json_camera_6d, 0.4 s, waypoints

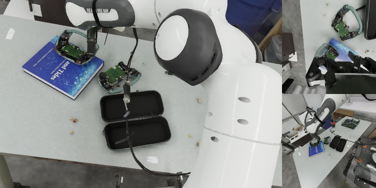R -183 -174 997, -18 55 82, 6 84 -55, 82. Camera 888, 18 -54 -82
{"arm": {"position": [-0.183, -0.174, 0.997], "rotation": [0.982, 0.052, 0.179, 0.056, 0.835, -0.547], "gripper": 0.082}}

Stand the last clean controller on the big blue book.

{"arm": {"position": [-0.120, -0.132, 1.009], "rotation": [0.845, -0.339, 0.413, 0.507, 0.755, -0.416], "gripper": 0.082}}
